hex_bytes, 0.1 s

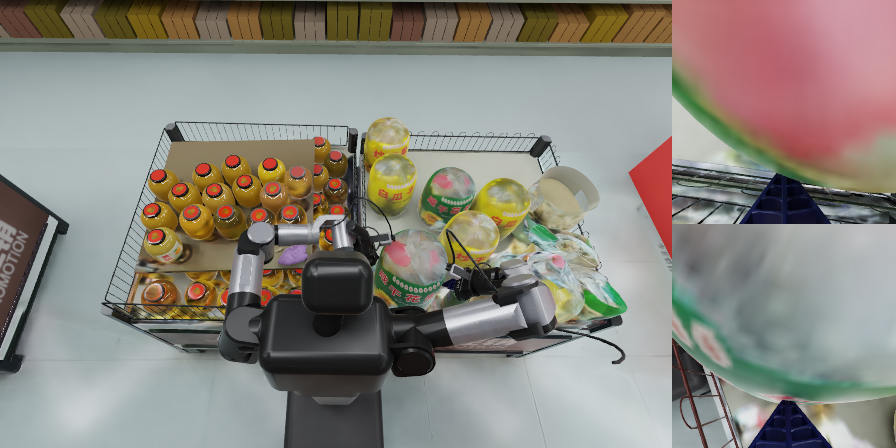R 404 1227 429, -57 79 24, 38 0 92, 0. L 166 1233 543, 56 82 8, 13 0 -99, 0. Camera 1480, 0 87 49, 100 0 0

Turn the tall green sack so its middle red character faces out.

80681B7F27EB7FA809FFF800800800800800800FFF
